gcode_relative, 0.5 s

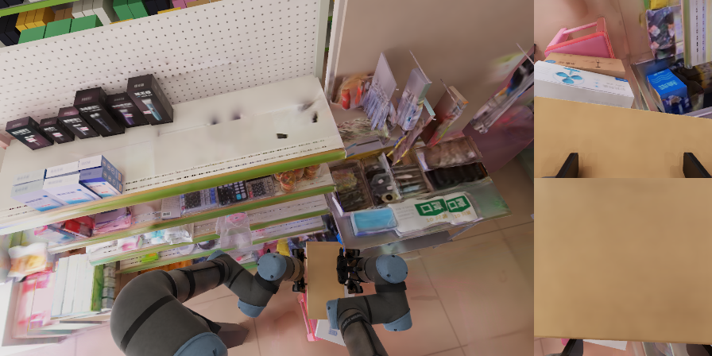R 434 -106 -293, 0 31 -95, 91 39 12, 88. L 376 23 -293, 24 -27 -93, 91 39 12, 88. Camera 190 -21 868, 37 26 -89, 43 -90 -9

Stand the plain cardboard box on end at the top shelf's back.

T1 G91 G1 X4.8 Y14.0 Z26.4 A0.8 B-2.7 C1.2 S87.6
T2 G91 G1 X2.3 Y12.1 Z26.4 A1.2 B-2.3 C0.8 S87.6
